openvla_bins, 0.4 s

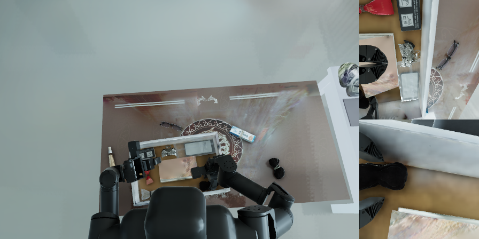R 160 354 1403, -9 65 75, -30 -74 60, 64. L -109 209 1312, 47 -7 88, 86 -21 -47, 0. Camera 1470, -1 -34 -94

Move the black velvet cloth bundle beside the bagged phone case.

128 129 128 128 127 129 127 128 128 128 128 128 128 0
